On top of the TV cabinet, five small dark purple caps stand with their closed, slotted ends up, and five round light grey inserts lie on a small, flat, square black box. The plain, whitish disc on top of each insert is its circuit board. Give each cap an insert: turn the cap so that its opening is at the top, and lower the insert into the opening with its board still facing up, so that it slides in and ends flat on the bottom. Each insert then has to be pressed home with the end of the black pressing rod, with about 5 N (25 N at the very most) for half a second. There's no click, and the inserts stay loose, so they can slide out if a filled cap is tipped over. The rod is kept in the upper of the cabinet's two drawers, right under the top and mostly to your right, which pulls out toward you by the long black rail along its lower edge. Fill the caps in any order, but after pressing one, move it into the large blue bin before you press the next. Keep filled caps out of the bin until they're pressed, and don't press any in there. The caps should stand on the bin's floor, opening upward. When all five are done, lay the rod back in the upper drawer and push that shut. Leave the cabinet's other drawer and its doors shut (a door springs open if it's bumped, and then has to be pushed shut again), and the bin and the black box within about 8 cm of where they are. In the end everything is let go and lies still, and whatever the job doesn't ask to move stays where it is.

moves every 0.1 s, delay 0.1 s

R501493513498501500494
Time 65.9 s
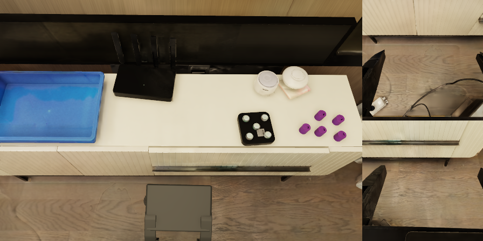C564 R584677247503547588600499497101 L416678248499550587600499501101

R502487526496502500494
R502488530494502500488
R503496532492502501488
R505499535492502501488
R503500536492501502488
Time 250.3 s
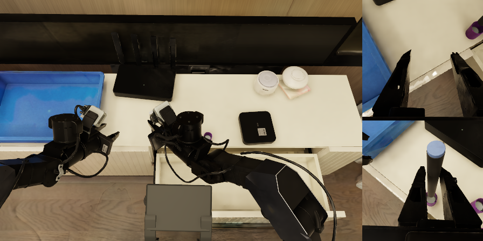C564 R482682335442544569578507562014 L452687330539563567587499450041

R501518499
R500517498
R500516499
R500514499
R500509499
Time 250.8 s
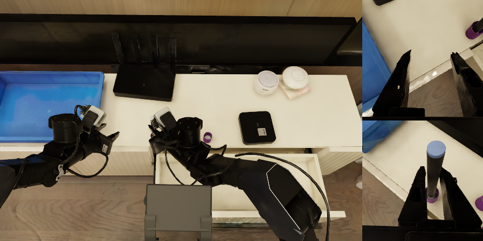C564 R482689334442545568578507562014 L452687330539563567587499450041

R501507498499499499490
R501509497498499498490
R502511496498499497490
R502513496498499497490
R502516495497499496490
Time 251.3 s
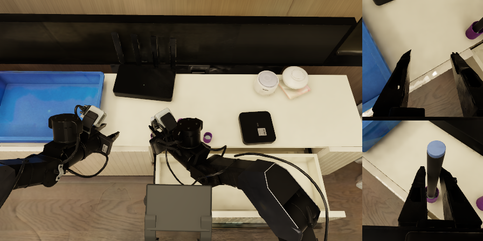C564 R482690335442544568578507562014 L452687330539563567587499450041

R502516495497499496490
R502515495497499496490
R502515495497499497490
R502515495497499497490
R502515495497500497490
R502515495497500496490
R502515495497499496490
R502514495497499497490
R502514495497500497490
R501513495497500497490
R501514495497499497490
R501513495497499497490
R502513495497500497490
R502513495497500497490
R502513495497499497490
R499503499499500499490
R496493503500500501490
R495488504
R494485505
R495478505
R496472504
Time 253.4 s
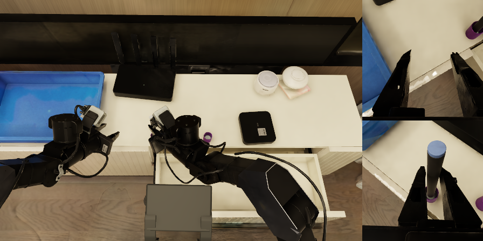C564 R482690335443548567578507562014 L452687330539563567587499450041

R497467503503500502490 L515504502
R497462504504500503490 L529508503
R498457506504501505490 L540511503
R512460505504501505490 L540511503
R525466504504501504490 L540509504
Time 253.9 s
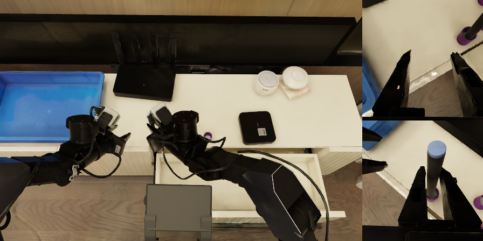C564 R482685334443550565578506563014 L461690331538564567587500451041

R533469504504502504490 L540509504
R535468506505502504490 L536509504
R531467506505502504490 L530509503
R527468506505502504490 L524508502
R521470506505502505490 L520506502
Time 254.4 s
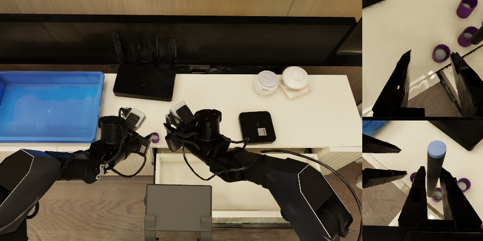C564 R495681333443551565578507562014 L476695333538564566587500450041

R516474506505501504490 L515504502
R508477506505501504490 L510506501
R503479506505501503490 L505508500
R500480505504501503490 L503509500
R499480505504501503490 L503508500
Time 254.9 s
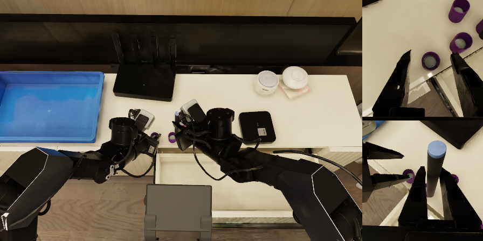C564 R500679333443550566578507562014 L481698334539563567587499450041

R499480505504501504490 L503508500
R499481505504500504490 L502508500
R500485504504500503490 L502507500
R500490503 L501505500
R500495501 L500502500
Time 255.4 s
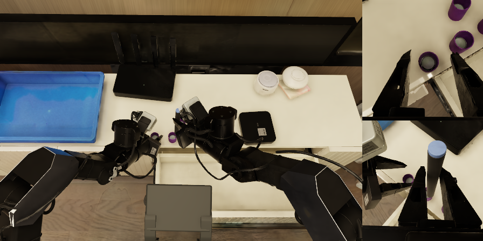C564 R500675334442546567578508562014 L482701334539563567587499450041

hold
hold
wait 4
L500506500
L499511501
L499514500
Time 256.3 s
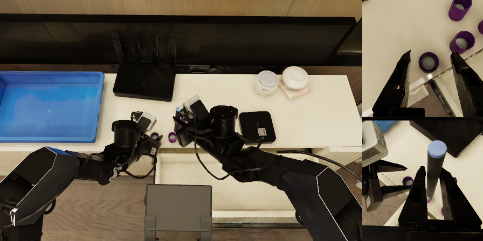C564 R500674334442545568578507562014 L482701334539563567587499450041

L499513499
L499509500
L499506500
L500507500
L500508500
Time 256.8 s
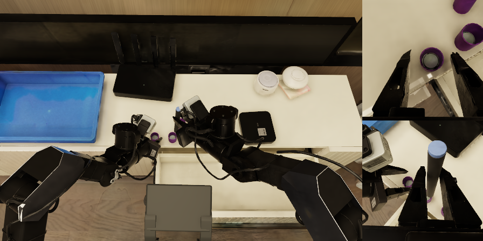C564 R500674334442545568578507562014 L482706334539563567587499451041

L500509500
L500506499500499500494
L500503499500500500494
L501501499500500500488
L500500500500500500488
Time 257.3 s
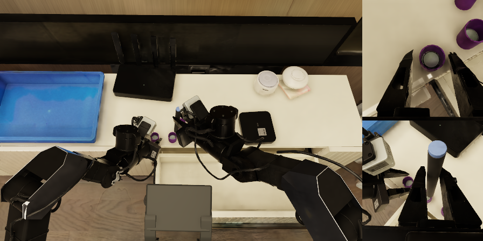C564 R500674334442545568578507562014 L482708334539563567587499451034

L500500500500500500488
L500501500500500501488
L500501500500500500488
L500500500500500500494
L500500500500500500494
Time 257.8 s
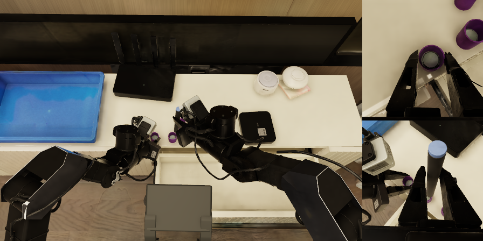C564 R500674334442545568578507562014 L482708334539563567587499451026

L501500500500500500494
L500500500500500500504
L500501500
hold
L496486500
L491472500
L488460502
L481462509501496500500
